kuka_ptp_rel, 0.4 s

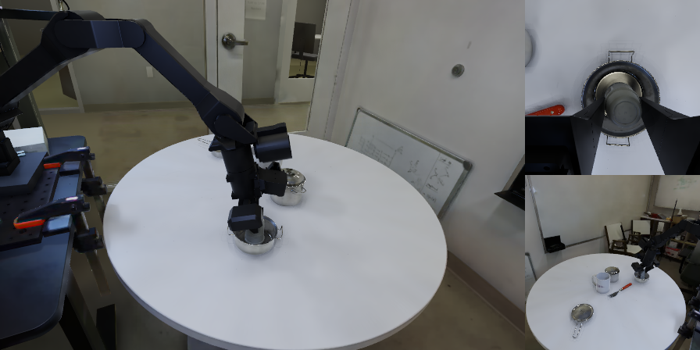R joints -21 147 104 -33 0 0, 488 -190 59, 24 -9 -97, -37 -93 0, 36. Camera 313 -634 465, 33 79 -51, 94 -34 7

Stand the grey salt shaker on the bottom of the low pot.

PTP_REL {A1 -0.08, A2 0.36, A3 -0.26, A4 0.49, A5 -0.02, A6 -0.52}
GRIP(54.2)
